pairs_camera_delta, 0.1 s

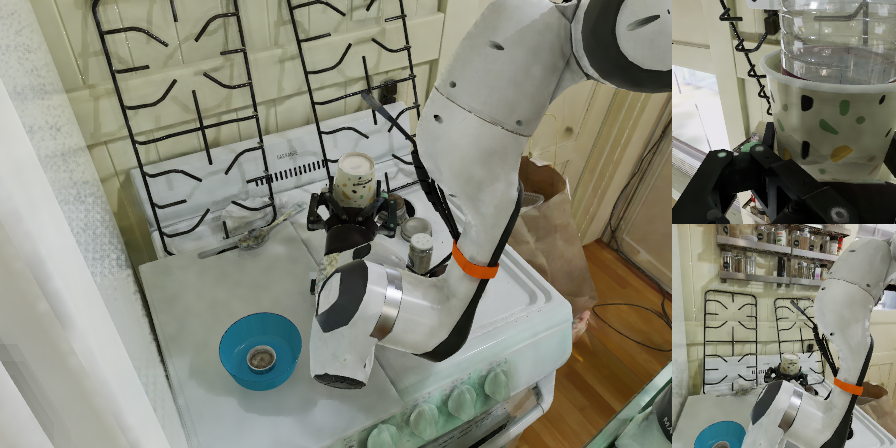R 33 -69 861, 9 -78 61, -100 -9 4, 74. Camera 681, 0 -74 -67

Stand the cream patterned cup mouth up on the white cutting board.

position x=+0 y=-29 z=-27 rotation rx=+0.1 ry=+0.2 rz=-0.2 grip=-1
